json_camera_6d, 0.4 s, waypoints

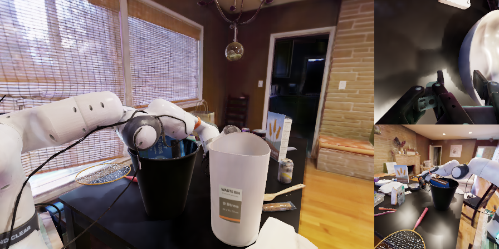R 261 250 1054, 21 65 73, 72 -61 34, 44. Camera 517, 0 -98 -21
{"arm": {"position": [0.261, 0.250, 1.054], "rotation": [-0.662, -0.455, 0.596, 0.720, -0.608, 0.336], "gripper": 0.044}}

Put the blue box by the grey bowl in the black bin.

{"arm": {"position": [0.245, 0.255, 1.033], "rotation": [-0.627, -0.462, 0.627, 0.766, -0.513, 0.387], "gripper": 0.044}}
